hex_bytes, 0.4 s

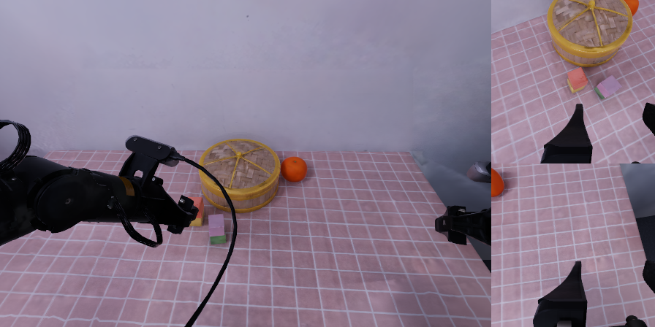R 372 359 234, 11 82 56, 98 -1 -18, 70. L -124 352 274, 28 79 54, 89 0 -45, 70. Camera 522, 0 67 74, 100 0 0

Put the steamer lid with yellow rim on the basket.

done
